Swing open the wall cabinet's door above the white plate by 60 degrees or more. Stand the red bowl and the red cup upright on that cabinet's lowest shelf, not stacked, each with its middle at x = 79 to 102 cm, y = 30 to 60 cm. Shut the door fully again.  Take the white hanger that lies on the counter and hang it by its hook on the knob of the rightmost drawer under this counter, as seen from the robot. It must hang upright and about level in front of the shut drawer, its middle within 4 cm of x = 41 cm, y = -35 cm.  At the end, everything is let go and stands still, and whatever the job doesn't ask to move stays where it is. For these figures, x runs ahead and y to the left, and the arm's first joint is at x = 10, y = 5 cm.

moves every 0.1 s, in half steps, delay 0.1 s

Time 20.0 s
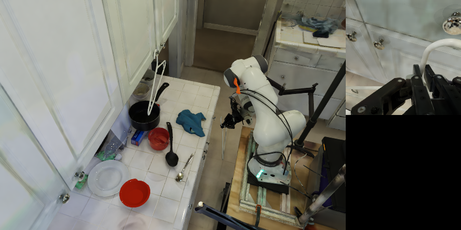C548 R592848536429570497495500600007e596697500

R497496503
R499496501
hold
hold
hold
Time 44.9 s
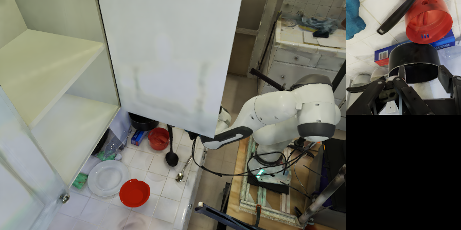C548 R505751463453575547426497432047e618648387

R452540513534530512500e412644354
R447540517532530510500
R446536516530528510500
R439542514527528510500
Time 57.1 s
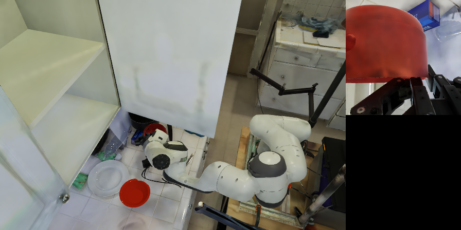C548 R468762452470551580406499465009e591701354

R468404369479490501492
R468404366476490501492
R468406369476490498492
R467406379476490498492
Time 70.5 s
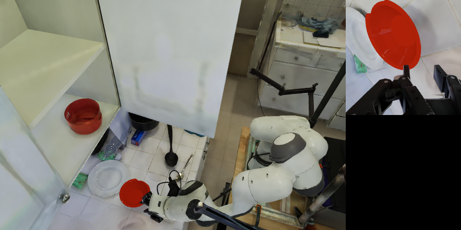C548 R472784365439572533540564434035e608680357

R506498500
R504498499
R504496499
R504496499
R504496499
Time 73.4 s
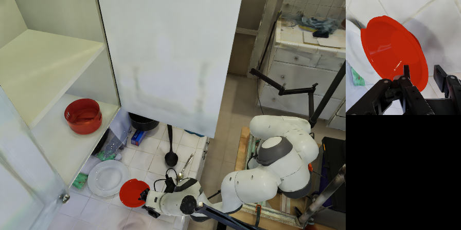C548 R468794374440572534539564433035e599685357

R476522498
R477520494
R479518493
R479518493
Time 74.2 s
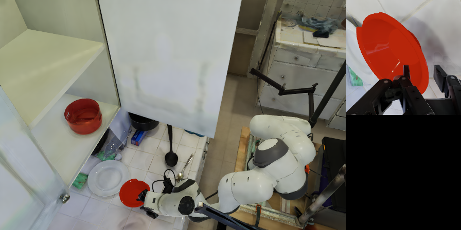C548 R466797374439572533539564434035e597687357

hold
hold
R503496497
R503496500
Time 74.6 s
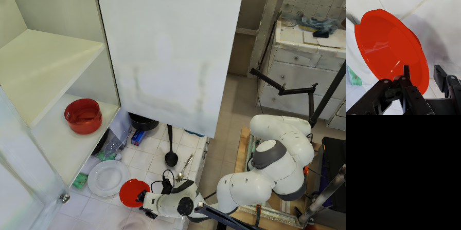C548 R464798373439572533540564435035e596689356

R504496501
R504496501
R504498501
R504498501
R504498501
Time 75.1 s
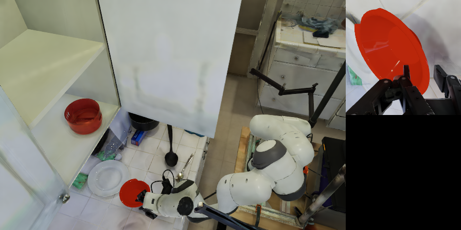C548 R464797373439572533540564434035e596689356

R504498501
R504498501
R504498501
R504498501
R504498501
R504498501
R504498501
R504498501
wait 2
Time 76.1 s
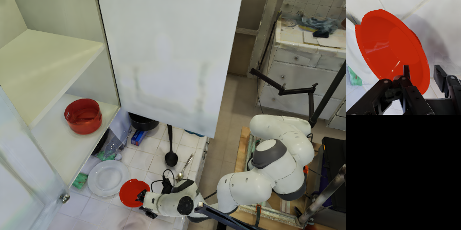C548 R465797373439572533540564434035e596688357

hold
hold
hold
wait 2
R497500500501500501465
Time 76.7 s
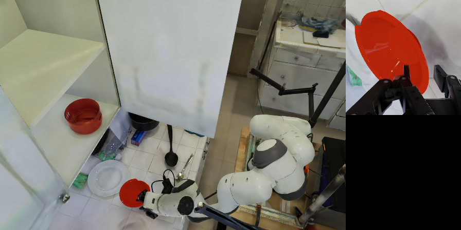C548 R465797373439572533540564434035e596688357

R497500500501500501465
R497500500501500501468
R499500501501500501477
R497502503501500501485
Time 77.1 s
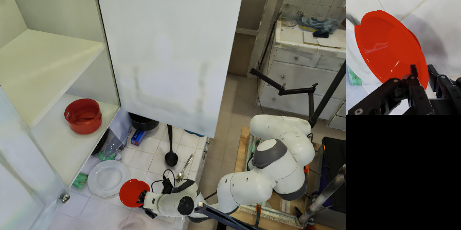C548 R465797373439572533540564434011e596688357

R497502503501500501493
R499476501
R497448500
R500420500
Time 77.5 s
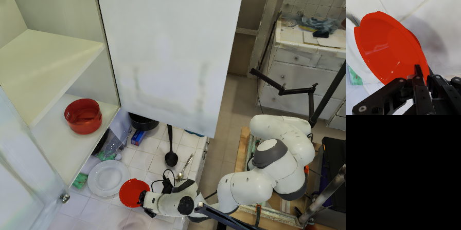C548 R464795373438571533539565434004e597687357

R507404499
R513398499
R518400499499500496497
R520420500500498494497
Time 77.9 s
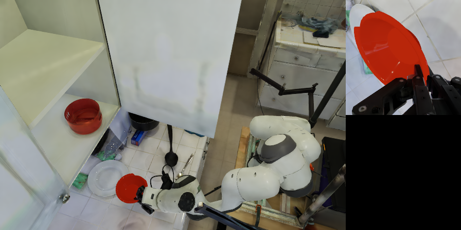C548 R463780373436569534537566435004e602681358

R518440502500498494497
R517466503500498494497
R513482504500498494497
R511492506502500493497
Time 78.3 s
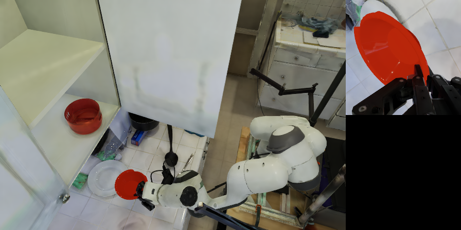C548 R464772372436569533538566435004e605676360

R508498506
R507498504
R506498503
R506498503
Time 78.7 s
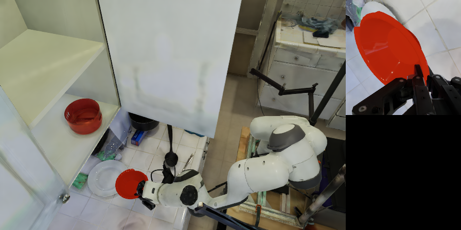C548 R465772373437570533538565435004e606674361

R504496501
hold
hold
hold
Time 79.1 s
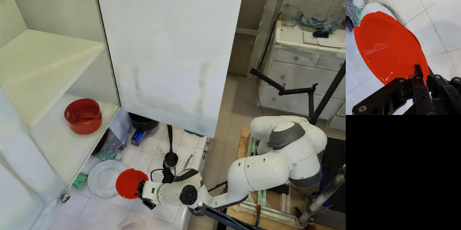C548 R466771373438571533540565435004e605673362

hold
R499504501
R499504501
R497502500
R497502500
R496502499
R496502499
R496502499
R496502499
R496502499
R496502499
R496502499
R496502499
R496502499
R496502499
R496500499
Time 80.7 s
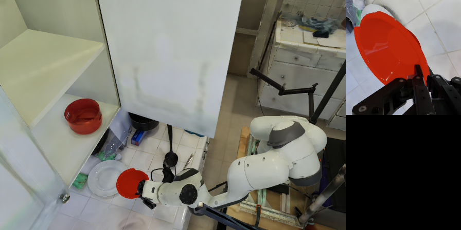C548 R466771373438571533540565435003e605673362

R496500499
R497498497
R497498497
hold
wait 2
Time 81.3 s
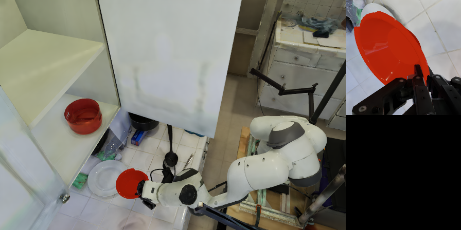C548 R465771373438571533540565435003e605672362

hold
R507456487497492497497
R515412475496484493497
R522372465495478489497
R535350461492474483497
R544348463492474477497
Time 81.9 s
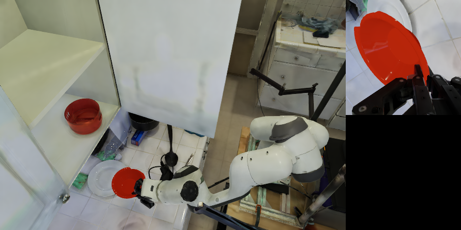C548 R463756368434570528544566439003e608665368

R547354465493474473497
R543362467493472473497
R539366468495472472497
R536370468496470473497
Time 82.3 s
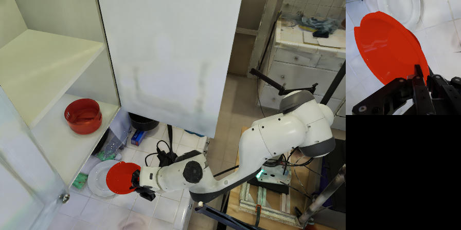C548 R465731362436574518555561443003e613652382

R533372468496470473497
R532374467496470476497
R532376467498472477497
R532378467499472479497
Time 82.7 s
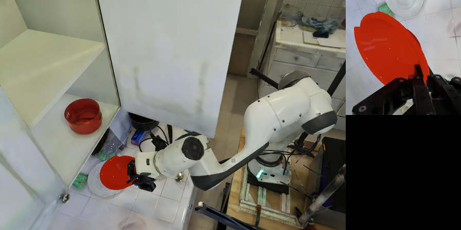C548 R466708357439578509565557450003e614644396

R530378465500474480497
R529378467503474483497
R527376468505474485497
R525382474504476487497
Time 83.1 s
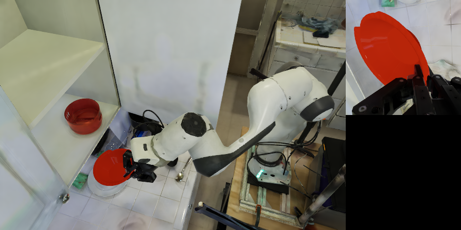C548 R468686351441580502572554457003e612642403

R520388478504478487497
R510400490504482487497
R503410500504484487497
R483434508506488492497
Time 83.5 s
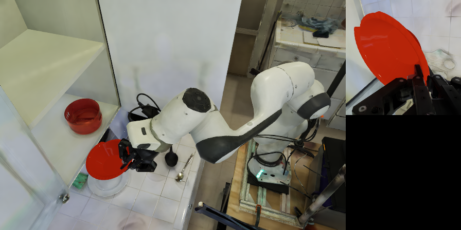C548 R468668348441581498576554463003e610642404

R466454511507492496497
R443486510507498499497
R425510511507504502497
R435520510507504502497
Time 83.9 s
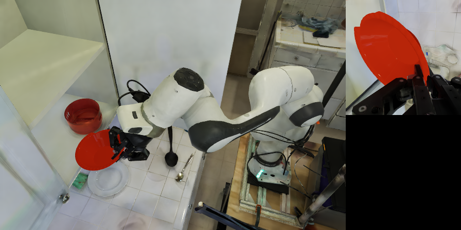C548 R461659350440580496576554464003e604645398

R429524510507506504497
R422518506504506507497
R431510503501504507497
R422510506503504509497
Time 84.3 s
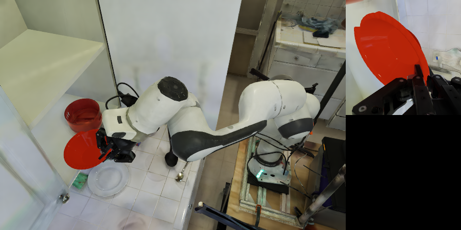C548 R450663352438578501572558461003e598651391

R415510507501504510497
R422506503501502510497
R416508506501502510497
R417506503500502511497
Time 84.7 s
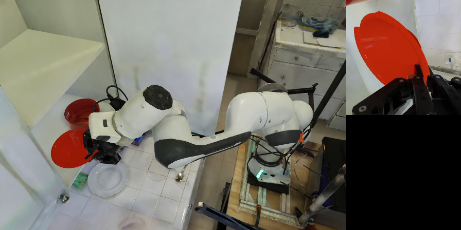C548 R440666353435576504568561458003e590656388

R421504501500502511497
R428504500500502508497
R442504498500502508497
R453500495498500507497
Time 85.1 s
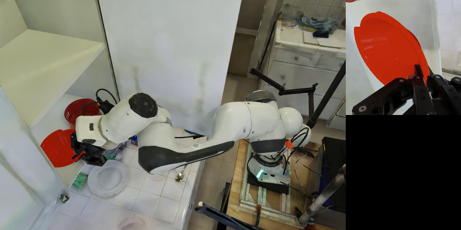C548 R428670356431572507563564457003e581663386

R463496491497500506497
R478490488496500504497
R486490488496498504497
R492492489
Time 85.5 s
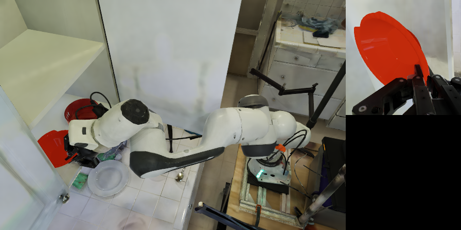C548 R423672356430571508562565457003e576667386

R493494490494498503497
R494494491494498503497
R494496494494498503497
R494498494493498501497
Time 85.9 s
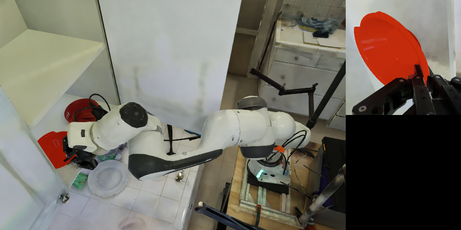C548 R422674356430571509561566457003e575668386

R499498496494498500497
R500500494494498500497
R501498496494498500497
R503498494494498500497
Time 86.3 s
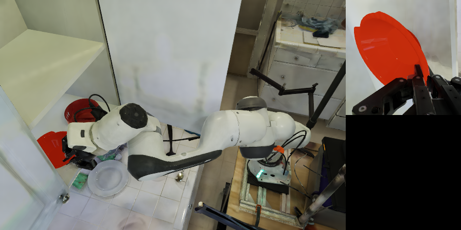C548 R421674356429570508561567457003e575669386

R503498494493498498497
R503498494494498497497
R504498496
R504500496
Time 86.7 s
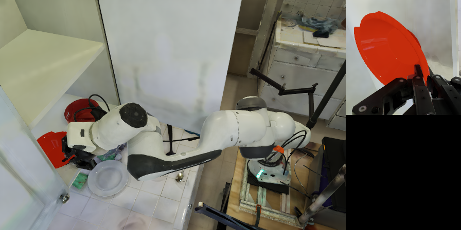C548 R421674356429570507560566456003e575669386

R506500497
R506500497
R506500497
R506500497
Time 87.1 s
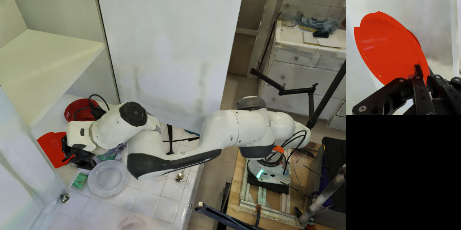C548 R421674356429570506561566455003e575669386

R506500497
R506498497501498499529
R507498499501498499529
R507498499501498499527
R506494500500500500519
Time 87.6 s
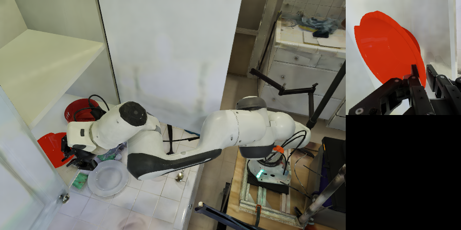C548 R422674355430571506562565456021e575669386

R517476495500500500511
R530460491
R545446487
R555438485503504503500
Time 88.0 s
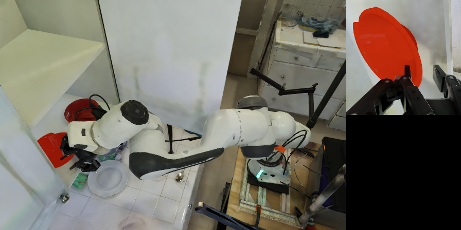C548 R424672353430571504563564456033e576667386

R568440490506510503500
R579450493507514502500
R585460496506518500500
R562476504504514499500
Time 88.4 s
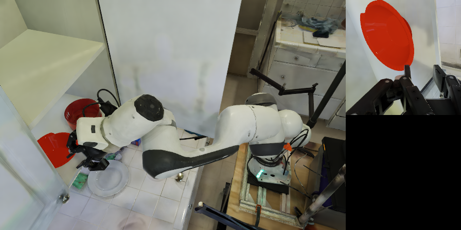C548 R435661348430571507562566456033e584663384

R565480512501514499500
R568480521501516499500
R580476523500518497500
R569482517500514497500
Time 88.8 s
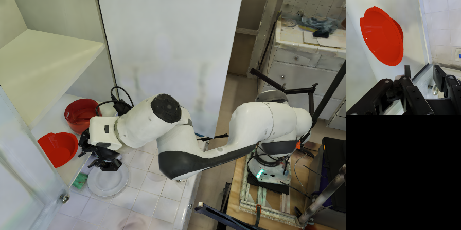C548 R444657347431571510561565455033e591659383

R573482515497514497500
R576482518497514497500
R585478518499514496500
R569484517499512496500
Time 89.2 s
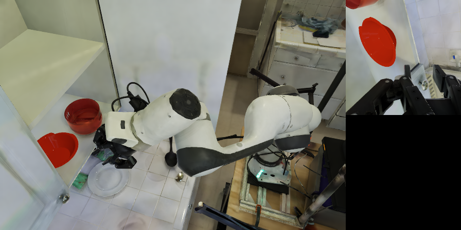C548 R456653347433573512561564452033e600654384

R572482517497512497500e558476511
R573482518499514499500e559478510
R582478518499516499500
R566484514500514500500
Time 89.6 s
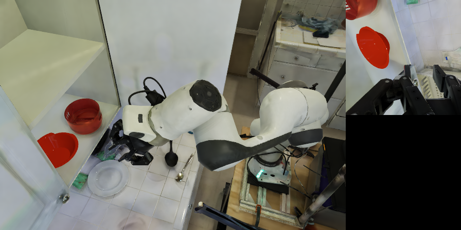C548 R468649347436575513561561449033e608650386

R566482514499514499500
R570480518500514497500
R579476518500516497500
R563478517500514500500
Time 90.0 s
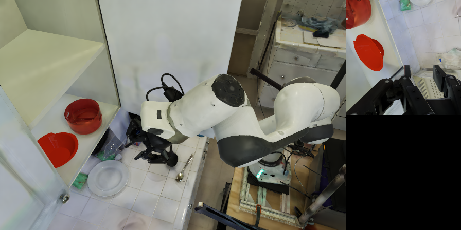C548 R481645346439578515561558446033e615648388

R565478515500514500500
R569478517500516500500
R576474518500516500500
R561478517500514500500
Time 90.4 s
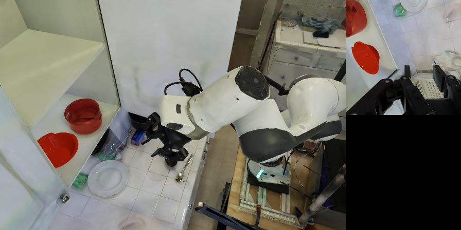C548 R493641346442580516561556444033e621646389

R563476519500514500500
R567474524500516500500
R577468525500516500500
R560472522500516503500
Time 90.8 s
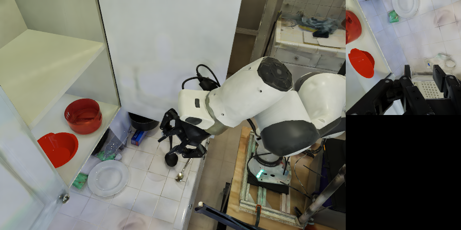C548 R502639346445582516562553442032e625645391

R565470524500514503500
R569470531499514501500
R580468537497514500500
R562474529496512501500
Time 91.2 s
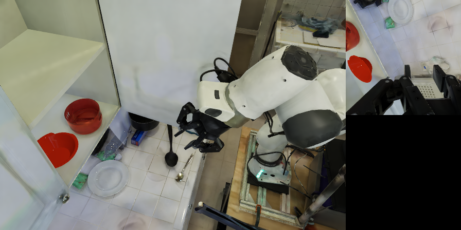C548 R513635348447583517561551440032e630645393

R563478534493510498500
R566484539492510497500
R576484547490510496500
R559488541493508498500
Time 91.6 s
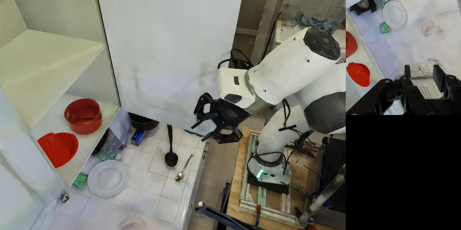C548 R526631352451586514562546437033e636644396

R561488544492506497500
R564490549492506497500
R573488558489504494500
R559490552492504497500
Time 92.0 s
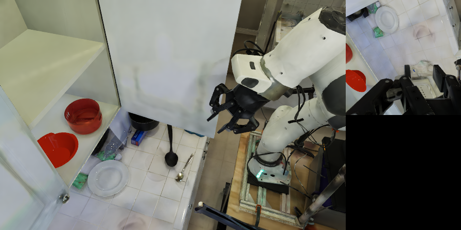C548 R536628357454589509564540434033e642644398

R561490552492504497500
R564492552492504494500
R574490556490502493500
R559492549490502496500
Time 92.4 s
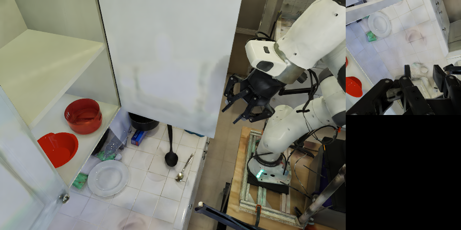C548 R547626363459591505566534433033e648645401

R557494556489502497500
R558500563487502496500
R560502570486502494500e553512535
R549510583482500493500e556512541
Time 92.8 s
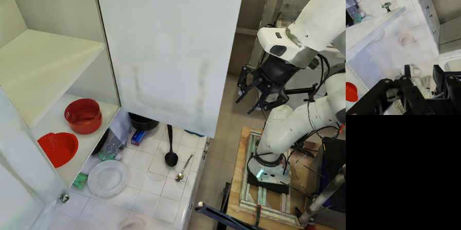C548 R555624368461592500568528433033e653646404

R538518591480500491500
R528526595480498491500
R510538596479498493500
R497548595477498494500
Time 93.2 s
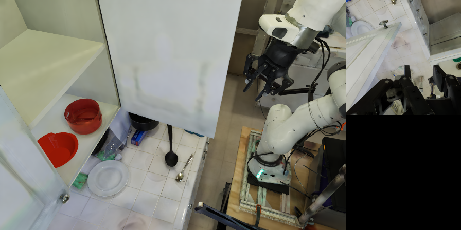C548 R562625382467594489572518432033e659647410

R489552589479498495500
R470562576479498498500
R454568564479498501500
R444570554480500502500
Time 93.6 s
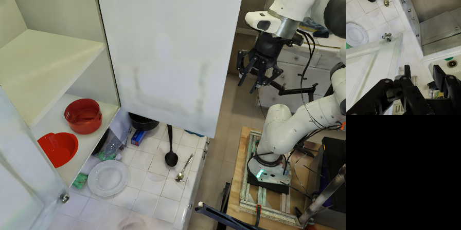C548 R560631393472594480574509433033e662648413

R436574546480500502500
R431574538482500504500
R427576534482500504500
R443560527484502504500
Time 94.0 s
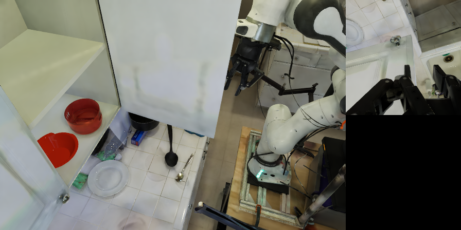C548 R552640399473592472576502435033e663648415

R442560526484502504500
R437560527483502505500
R429566530483500505500
R440556527486502503500
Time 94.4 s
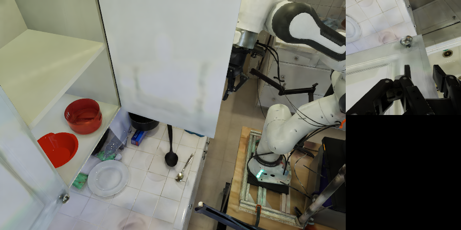C548 R542649402473589464577497436033e662647416

R437558527486500503500
R434560527484500504500e484490529
R427566531484500504500
R440556527486502503500
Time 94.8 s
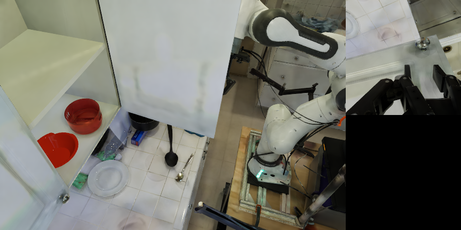C548 R535656405474587459578493438032e660646418

R439558526486502503500
R436560526486500503500
R429566530483500503500
R440558524486502503500
